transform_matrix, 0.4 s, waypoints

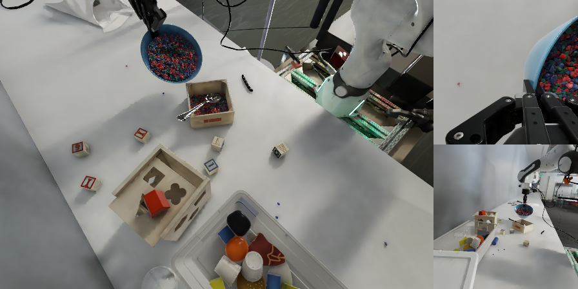R 456 456 169, 6 -1 -100, -99 -11 -6, 4. Camera -69 680 542, 33 -30 -89, -66 -75 1
matrix: 0.109 -0.992 0.058 0.456 -0.994 -0.110 -0.010 0.456 0.016 -0.057 -0.998 0.169; gripper: 0.004

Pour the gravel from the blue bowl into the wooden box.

matrix: 0.137 -0.987 0.089 0.440 -0.991 -0.137 0.004 0.456 0.008 -0.089 -0.996 0.182; gripper: 0.000
